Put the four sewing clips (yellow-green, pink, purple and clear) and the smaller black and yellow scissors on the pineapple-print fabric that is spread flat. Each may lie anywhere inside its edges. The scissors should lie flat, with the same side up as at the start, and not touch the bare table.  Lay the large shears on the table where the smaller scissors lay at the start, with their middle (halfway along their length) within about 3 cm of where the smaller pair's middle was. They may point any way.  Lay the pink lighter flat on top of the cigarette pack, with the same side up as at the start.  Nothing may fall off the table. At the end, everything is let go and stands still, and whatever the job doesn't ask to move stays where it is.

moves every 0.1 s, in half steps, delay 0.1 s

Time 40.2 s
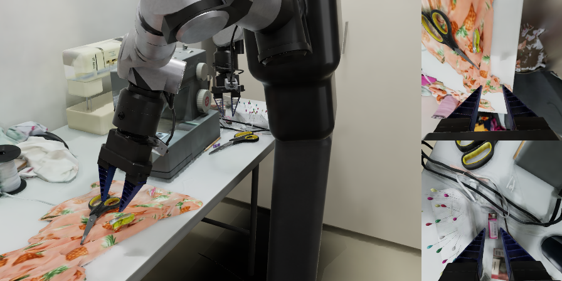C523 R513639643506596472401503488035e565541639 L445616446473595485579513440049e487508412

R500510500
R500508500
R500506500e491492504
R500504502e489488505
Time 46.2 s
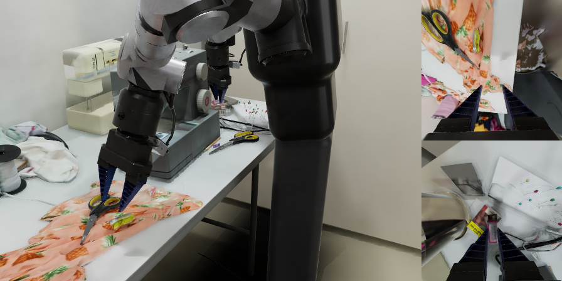C523 R505630661509596527568514428021e556524642 L445616446473595485579513440049e487508412

R485486516511458494490e494490499
R488488513509464494490e496492501
R490490510505470495490e496494501
R492492508503480497490e498496500
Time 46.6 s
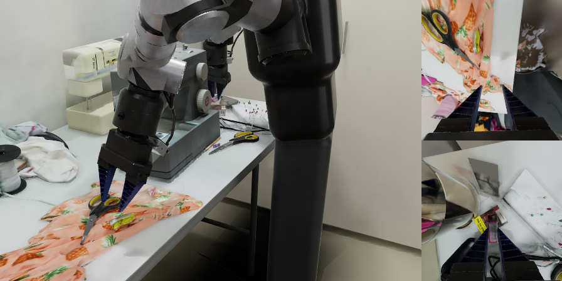C523 R502627663505594535587513453021e555522642 L445616446473595485579513440049e487508412

R495496505503490497490e498496500
Re498498500
hold
hold
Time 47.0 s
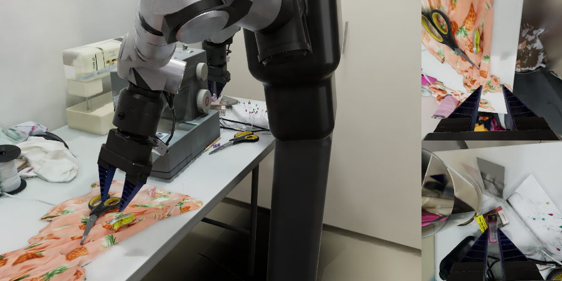C523 R502627664504593536590512459021e554522642 L445616446473595485579513440049e487508412

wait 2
R497510505498498498490
R497522507493496495490
R497524507493496495490
R497524507495498497490
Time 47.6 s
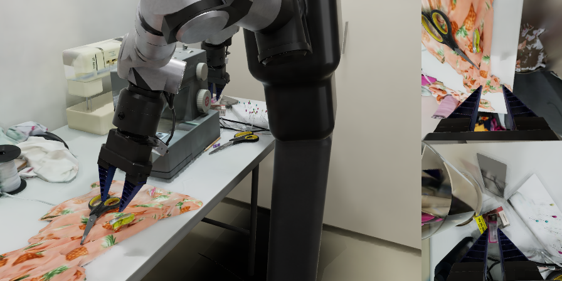C523 R501629665505594534592509461021e553524642 L445616446473595485579513440049e487508412

R497526505
R501522504498500498490
R505516503
R502512502
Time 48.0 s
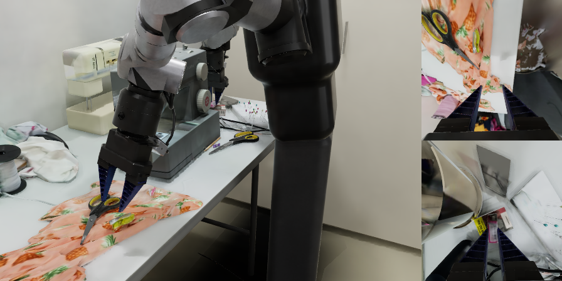C523 R500634665506595532592507462021e551527641 L445616446473595485579513440049e487508412

R502508500498502500514
R502502502500502500512
R503500503500500500510
hold
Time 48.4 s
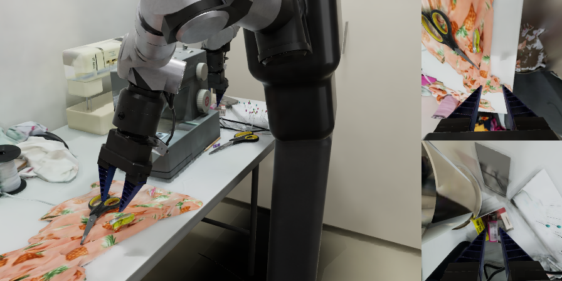C523 R500635665506595531592507462031e550528641 L445616446473595485579513440049e487508412

hold
hold
R500484500
R500468500
R500464484496496509495
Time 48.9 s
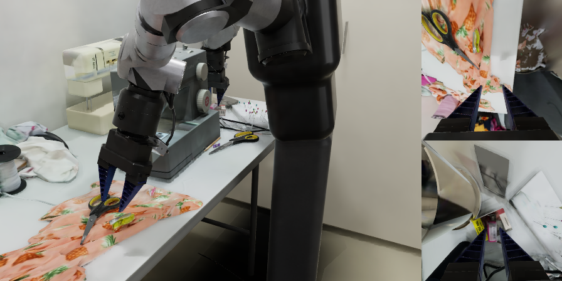C523 R501633666506595531592507461032e552526641 L445616446473595485579513440049e487508412

R503468469491494516495
R512472461489494517500
R509472459490492519500
R507484474494494511500
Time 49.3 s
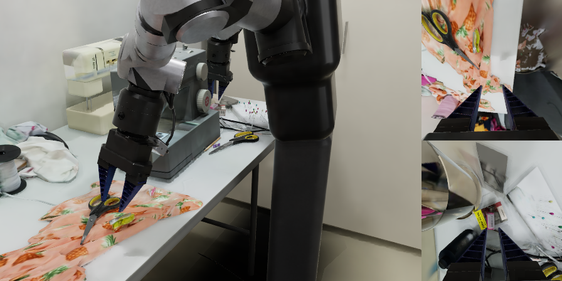C523 R502626660494596526592515464028e559518642 L445616446473595485579513440049e487508412

R506496489
R499500494
hold
hold
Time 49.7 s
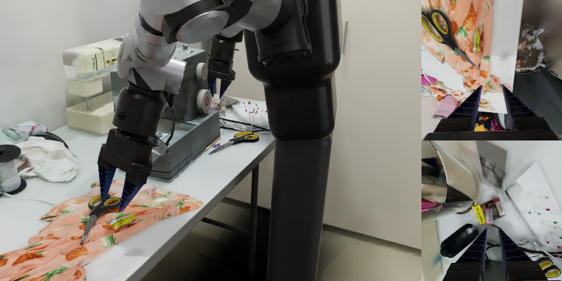C523 R503625658491597524592517465028e562514641 L445616446473595485579513440049e487508412

R499516451488494503500e500502500
R506544343463482508500e504506501
R525554257443476510500e506510501
R534534290452482506500e506508501
R519510402478492503500e502504500
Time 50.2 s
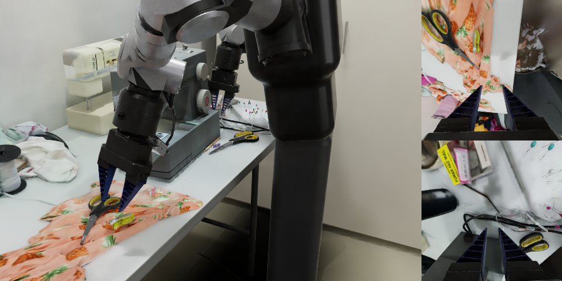C523 R504632626484599497595515471028e563515641 L445616446473595485579513440049e487508412

R505502478
hold
hold
hold
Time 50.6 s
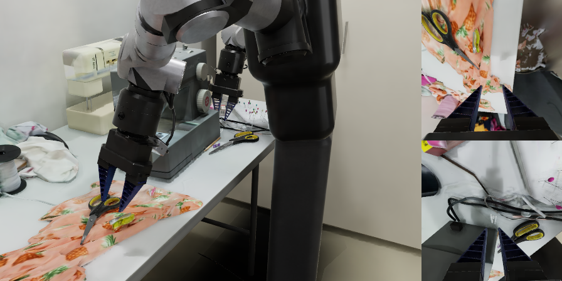C523 R506633618483598491595514472028e562516642 L445616446473595485579513440049e487508412

R500512500501504494500
R498524500502506489500
R492528502504508489500
R493522504502506491500
R494522501
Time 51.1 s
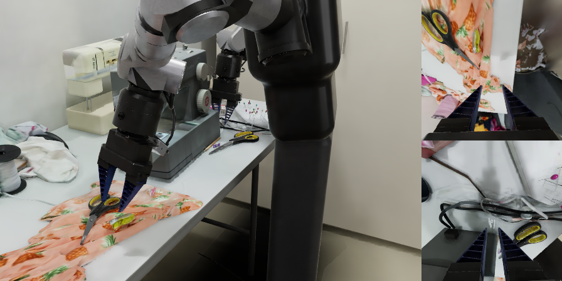C523 R506637618489599493595508468028e560521642 L445616446473595485579513440049e487508412

R497526503
R500522500
R502516500
R500512500
